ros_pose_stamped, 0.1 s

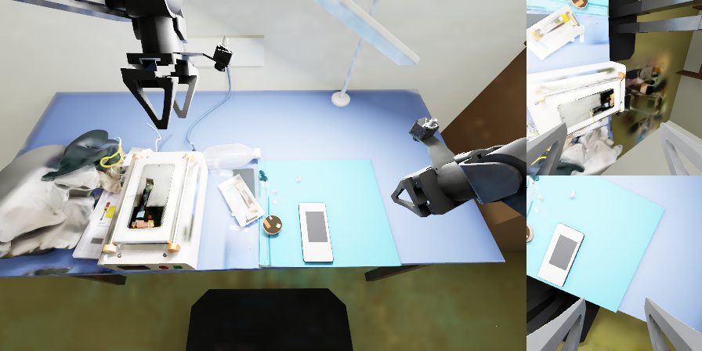R 413 -251 197, 29 13 -95, 42 -91 0, 59. L 504 173 300, -59 1 -81, -81 0 59, 92. Base. Camera 221 25 587, 50 -1 -86, -1 -100 0
right_pose: {position: {x: 0.4130, y: -0.2509, z: 0.1968}, orientation: {x: -0.964, y: -0.211, z: -0.160, w: 0.033}}
right_gripper: {position: 0.0591}
left_pose: {position: {x: 0.5042, y: 0.1728, z: 0.3001}, orientation: {x: 0.671, y: -0.675, z: -0.221, w: 0.215}}
left_gripper: {position: 0.0921}
base: {forward: 0.0000, left: 0.0000, turn_left: 0.000}

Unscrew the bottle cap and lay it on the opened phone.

right_pose: {position: {x: 0.4130, y: -0.2510, z: 0.1968}, orientation: {x: -0.964, y: -0.211, z: -0.160, w: 0.033}}
right_gripper: {position: 0.0599}
left_pose: {position: {x: 0.5230, y: 0.1710, z: 0.2846}, orientation: {x: 0.684, y: -0.680, z: -0.196, w: 0.176}}
left_gripper: {position: 0.0917}
